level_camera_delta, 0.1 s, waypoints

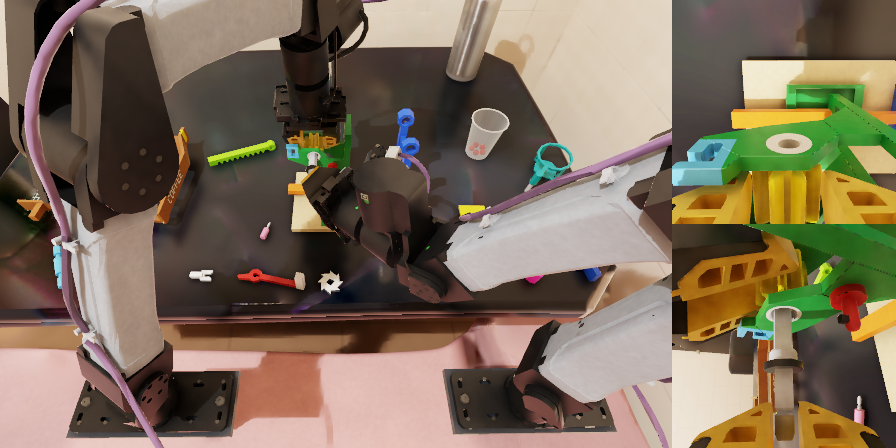R -32 412 359, -60 27 76, 38 92 -2, 9. L -35 404 445, 1 99 16, 100 -1 0, 30. Camera 547, 0 82 57, 100 0 0

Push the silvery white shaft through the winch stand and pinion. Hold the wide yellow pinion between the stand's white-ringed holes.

R500495504502501507491 L502500497501501501470
